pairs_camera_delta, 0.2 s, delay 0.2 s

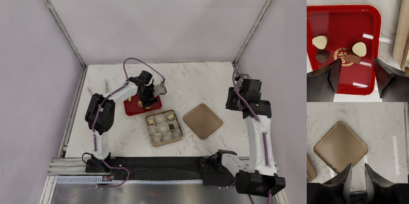R 375 8 822, 11 -19 97, 99 10 -10, 23. L -33 -4 1044, 41 31 86, 24 87 -43, 57. Camera 974, -3 -51 -86

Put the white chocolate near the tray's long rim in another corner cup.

R: position x=+0 y=+0 z=+0 rotation rx=+0.1 ry=+0.0 rz=+0.0 grip=+1 | L: position x=+0 y=+3 z=+3 rotation rx=-0.5 ry=+0.0 rz=+0.0 grip=+1
